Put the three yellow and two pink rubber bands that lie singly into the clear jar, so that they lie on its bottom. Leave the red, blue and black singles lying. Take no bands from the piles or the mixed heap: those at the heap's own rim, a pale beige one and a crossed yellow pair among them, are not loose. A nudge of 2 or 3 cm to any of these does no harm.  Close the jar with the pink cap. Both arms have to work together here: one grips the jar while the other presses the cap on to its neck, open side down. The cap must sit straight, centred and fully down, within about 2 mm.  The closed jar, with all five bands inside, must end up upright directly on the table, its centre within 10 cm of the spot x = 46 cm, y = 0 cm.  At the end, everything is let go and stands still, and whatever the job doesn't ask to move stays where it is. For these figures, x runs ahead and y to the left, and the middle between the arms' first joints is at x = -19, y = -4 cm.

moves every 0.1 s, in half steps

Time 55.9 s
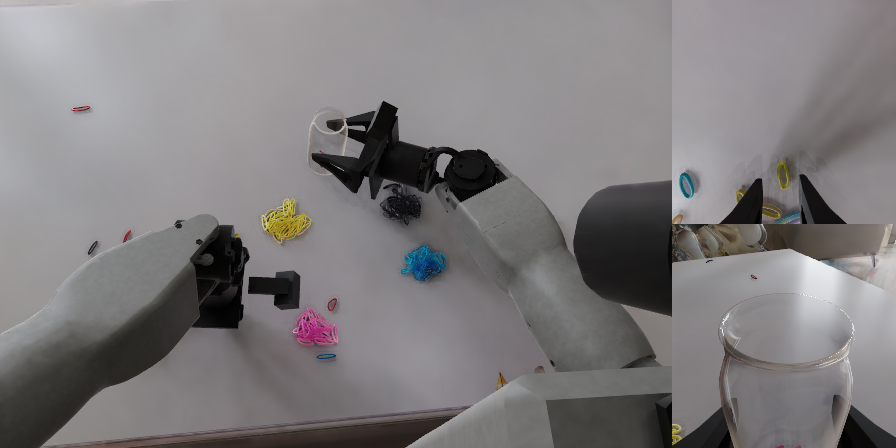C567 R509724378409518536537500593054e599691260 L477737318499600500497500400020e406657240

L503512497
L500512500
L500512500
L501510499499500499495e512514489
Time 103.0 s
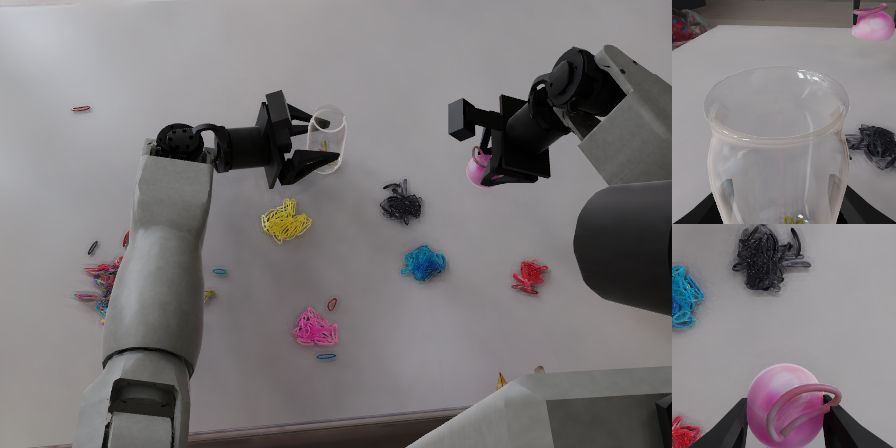C567 R563714363472596501506501600042e645669278 L515725378596518522523500403052e468687261

R430466521
R434468519500496500490
R434468519500494500490
R432466521
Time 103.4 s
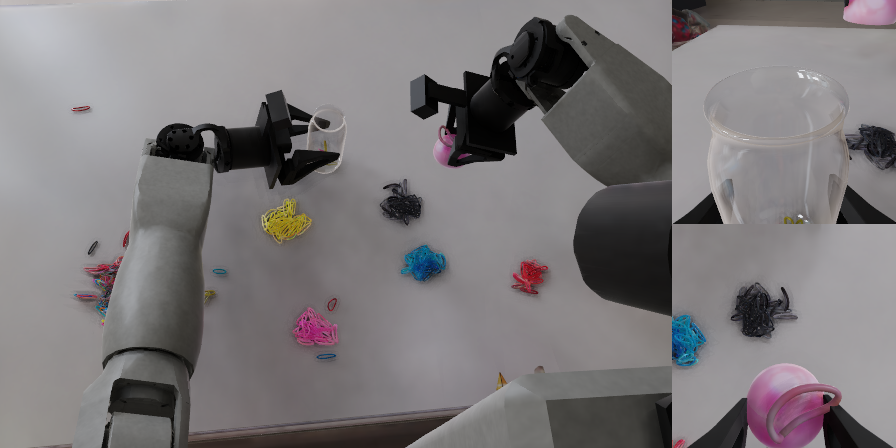C567 R551707367472596500504501600042e637669287 L515725378596518522523500403052e468687261

R430466518500494500490
R430470518500494500490
R430474521500494500490
R431476519
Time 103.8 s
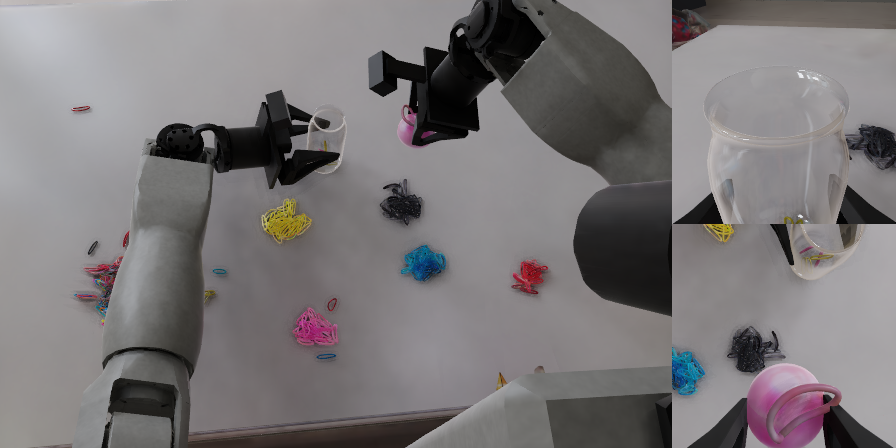C567 R537701370472596499500501600042e628667295 L515725378596518522523500403052e468687261

R427480518501494501490
R424484518501494501490
R426490516500494500490
R426492516
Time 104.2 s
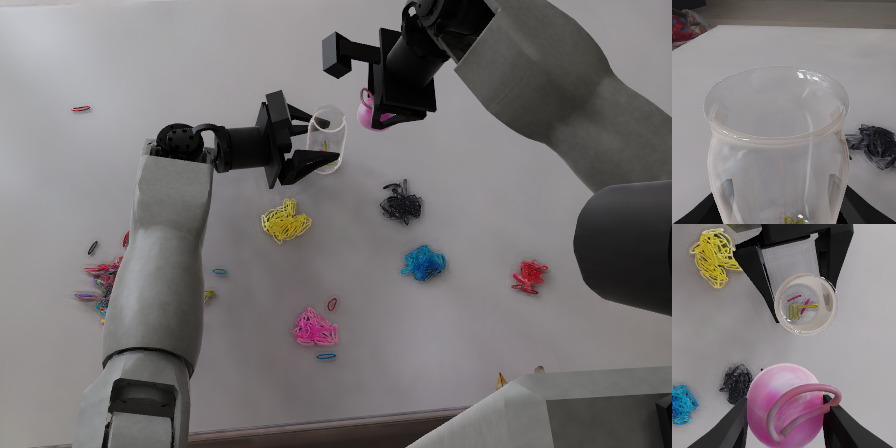C567 R524698374472596499497501600042e617665302 L515725378596518522523500403052e468687261

R433496515500496500490e449484533
R444498513e458484528
R463498509500496500490
R476508509
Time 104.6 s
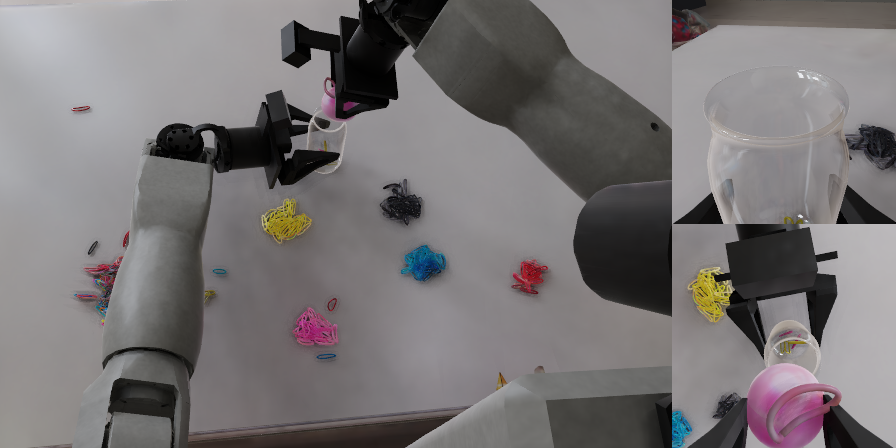C567 R514697376472596498495500600042e608663306 L515725378596518522523500403052e468687261

R483520505
R482524501
R485520498
R487518495
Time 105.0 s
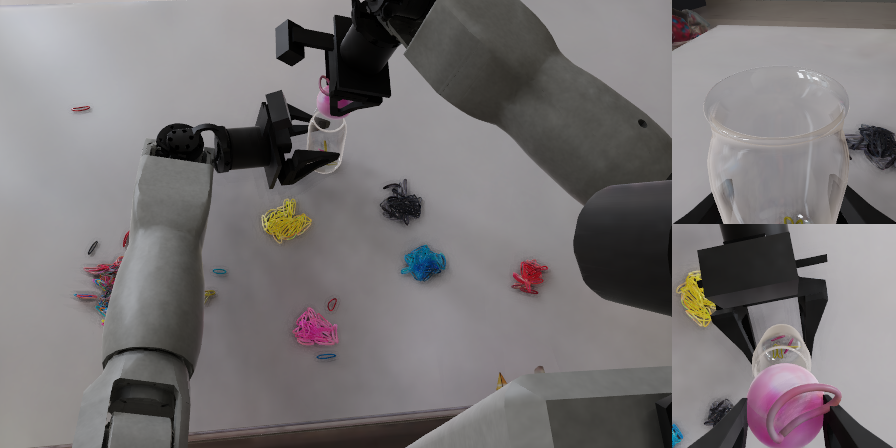C567 R512699378472596499495500600042e606663306 L515725378596518522523500403052e468687261

R495520494
R499526496
R500528494
R500524494
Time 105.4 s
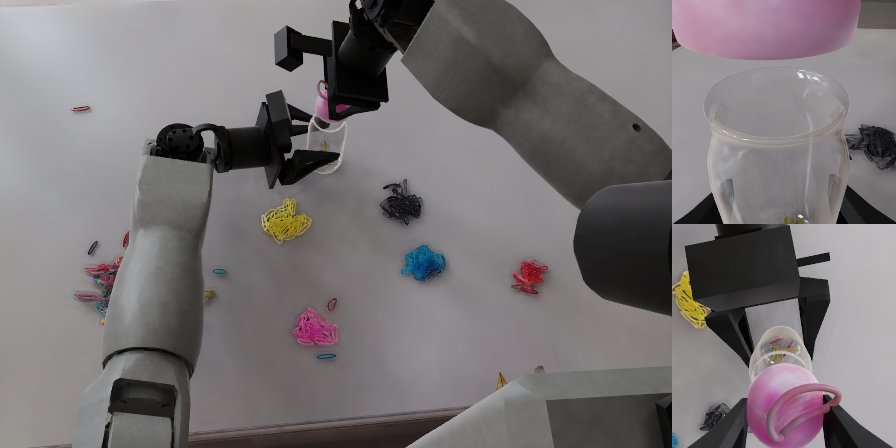C567 R512702378472596499495500600042e605664306 L515725378596518522523500403052e468687261

R496516493
R496510496
R496508496
R499508496
R499506496
R499508496
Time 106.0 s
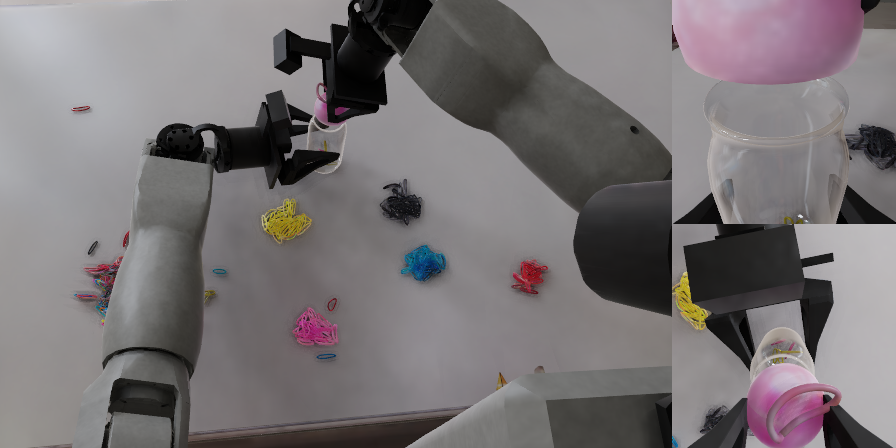C567 R512703378472596499495500600042e605664305 L515725378596518522523500403052e468687261

R499506496
R499504496
hold
hold
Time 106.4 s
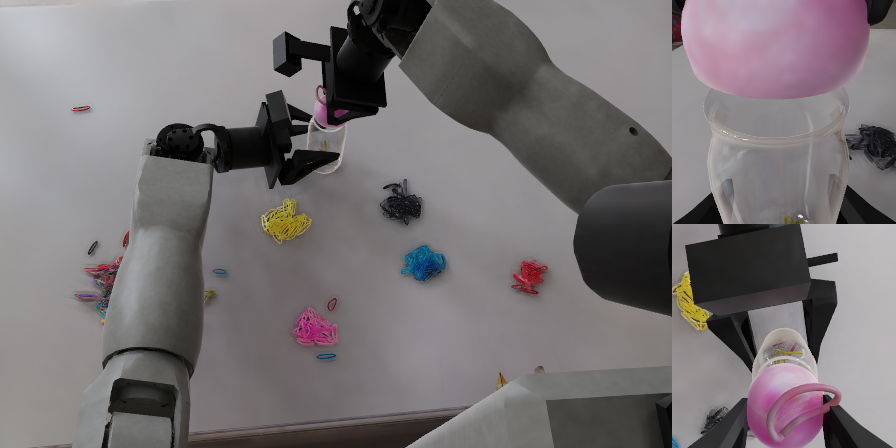C567 R512703378472596498495500600042e605664305 L515725378596518522523500403052e468687261

hold
R499508499
R496514498
R497516497
R496514496
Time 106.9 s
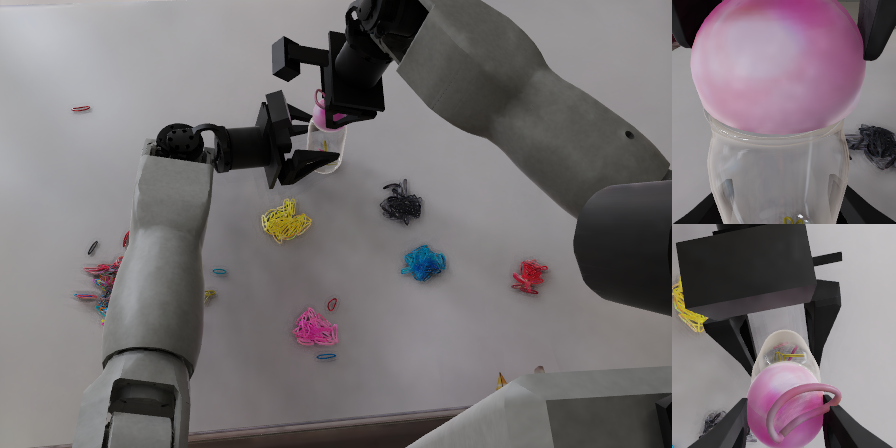C567 R511706377472596499495500600042e605665304 L515725378596518522523500403052e468687261

R497512497
R501516499
R502518496
R503516497
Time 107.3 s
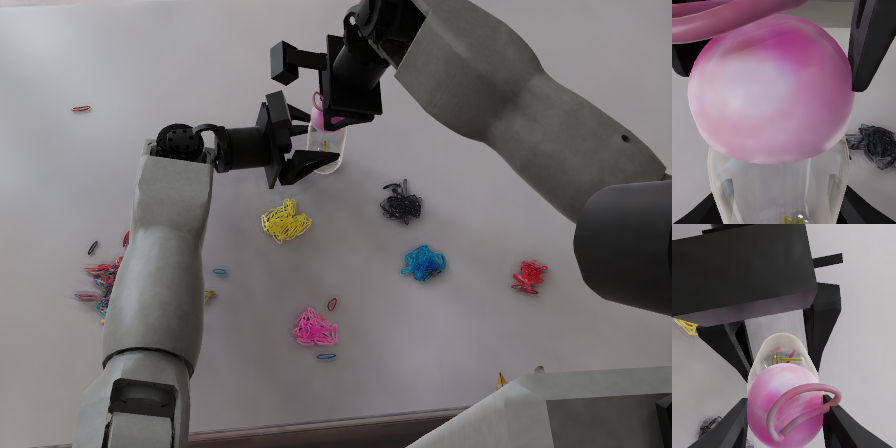C567 R511707378472596500495499600042e604666304 L515725378596518522523500403052e468687261

R502518496
R502518496
R502516496
R502514496e491510490
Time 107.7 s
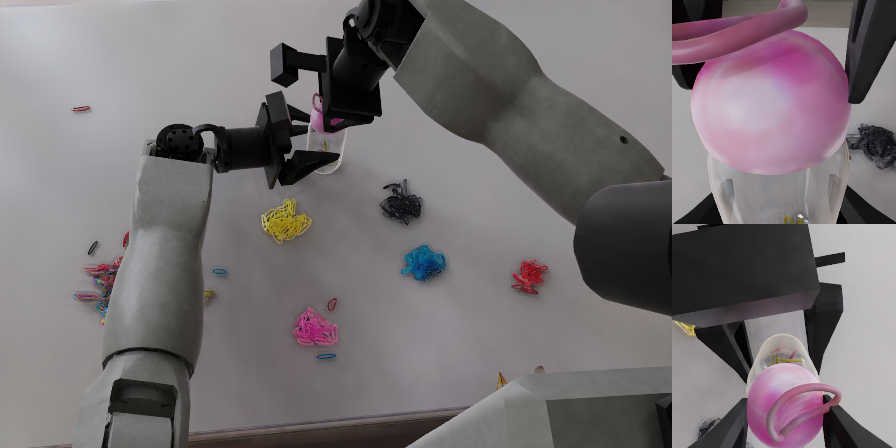C567 R511708378472596499495499600042e604666303 L515725378596518522523500403052e468687261

R503514494e491510490
R502514493
R502514493
R502514493
R502514493
R502514493
R502514493
R502514493
R502514493
R502514493
R503514492
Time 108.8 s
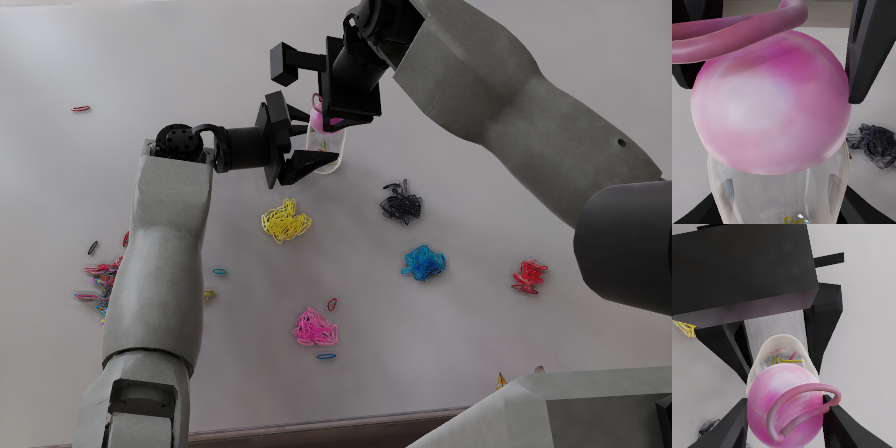C567 R511708378472596499495499600042e603667303 L515725378596518522523500403052e468687261

R503510492497500500525 L500500500500500500524
R502508493497500500525 L501500501500500500524
R503494494497500500522 L486500496500500500516
R503472500 L473496494
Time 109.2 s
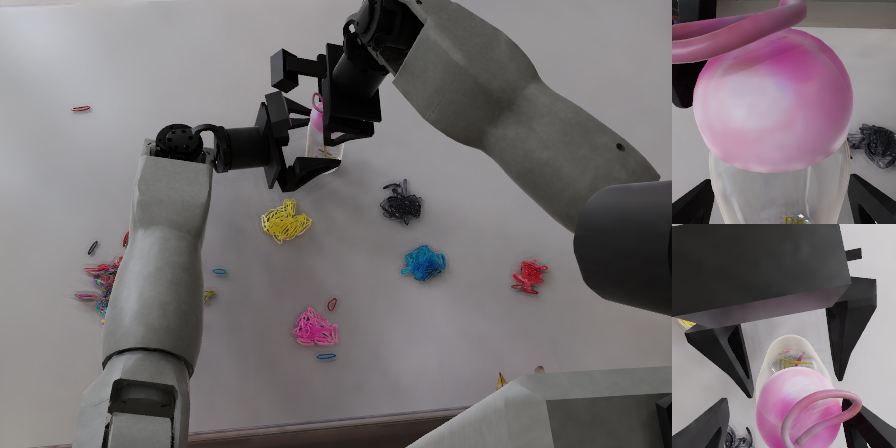C567 R511709376472596497494501600064e603667302 L515725378596518523523500403075e467687261

R511446506 L454492488
R515428511 L437488484
R519438515 L444490486
R535442517 L450478486
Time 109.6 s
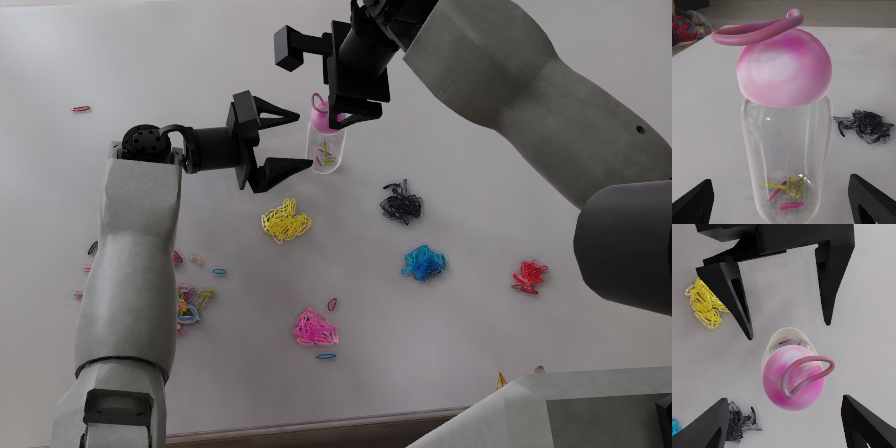C567 R512699376471596497494501600064e606664305 L505723377595519523524501403075e463686259

R547438516 L450460483
R547448516 L460462485
R539460519 L468474491
R519474512 L485490495
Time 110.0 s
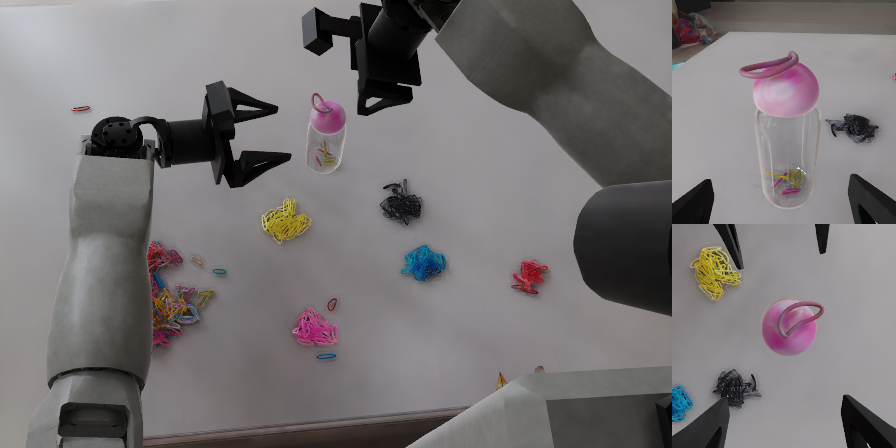C567 R521692378473596497494501600064e613661307 L497715375595519524524501403075e458686256

R507484507e512486511 L497500494
R498488504e505488509 L500502494
R502486509 L502502496
R503494506 L502502496
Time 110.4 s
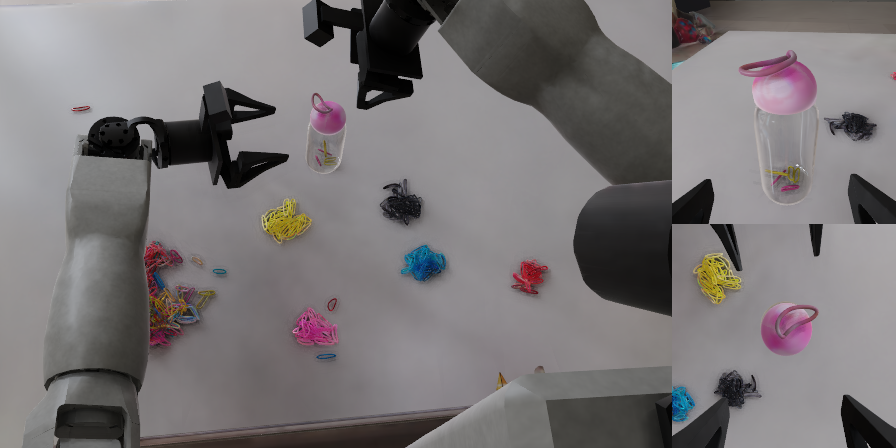C567 R520690378471596497494501600064e614659309 L496716375595519523524501403075e457686256

R503496503
hold
hold
hold
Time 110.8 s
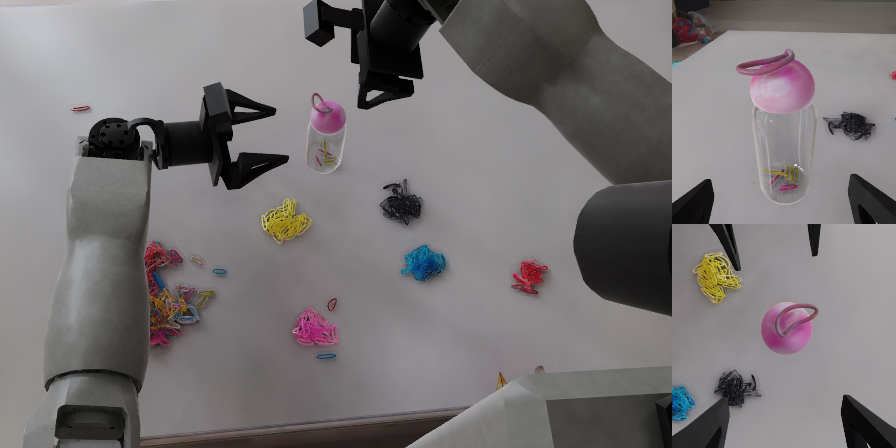C567 R520690378472596497494501600064e614659309 L497716375595519523523501403075e457686256

hold
hold
hold
hold
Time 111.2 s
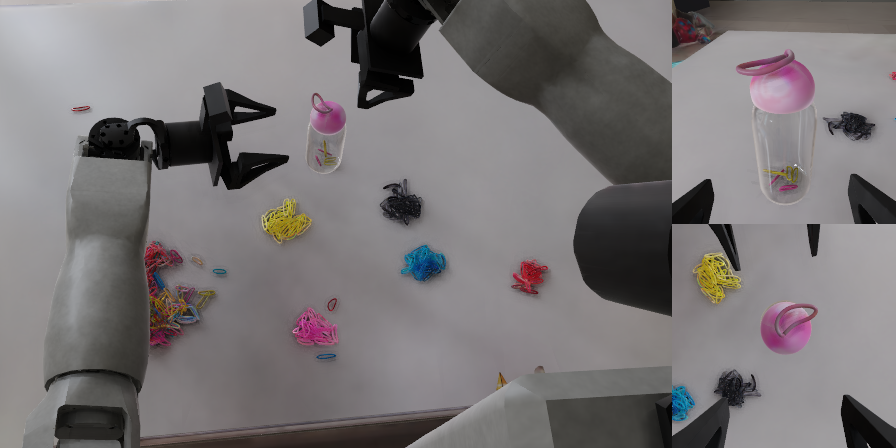C567 R520690378472596497494501600064e614659309 L497716375595519523523501403075e457686256

hold
hold
hold
hold
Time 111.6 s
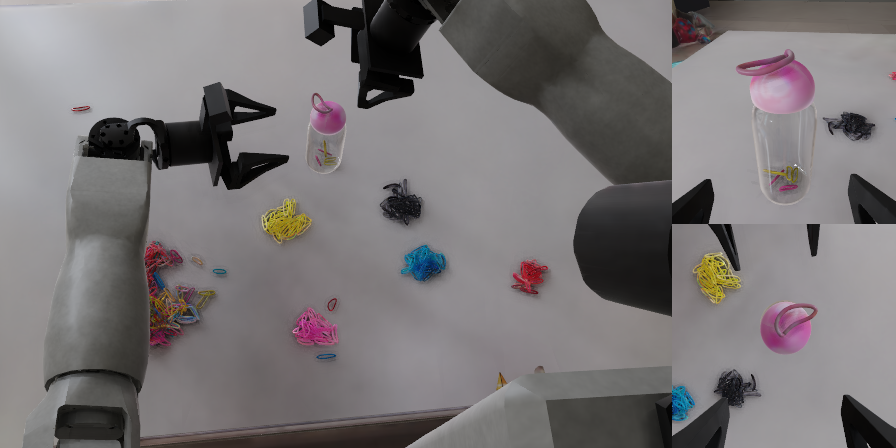C567 R520690378472596497494501600064e614659309 L497716375595519523523501403075e457686256

done
